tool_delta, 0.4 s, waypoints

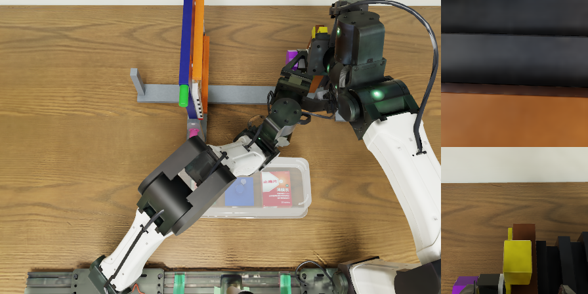R 210 599 426, 1 55 83, 100 0 -2, 35. L 183 715 448, 33 -4 94, 3 100 3, 48. Camera 890, 1 94 33, 100 -1 0

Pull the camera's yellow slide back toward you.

R494498528499498499499 L504500499498501502488
